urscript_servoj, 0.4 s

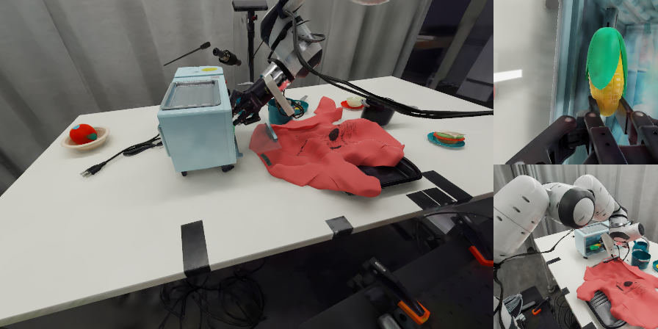R joints -4 51 9 -80 57 117 -30, 715 215 99, 0 82 -58, 5 58 82, 24. Camera 138 385 399, 73 -28 -62, -39 -92 -4
servoj([-0.0687, 0.8957, 0.1499, -1.3936, 0.9915, 2.0505, -0.5219])
rq_move(186)

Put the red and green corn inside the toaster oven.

servoj([-0.0395, 0.9624, 0.1630, -1.3328, 1.0157, 2.0983, -0.5258])
rq_move(255)
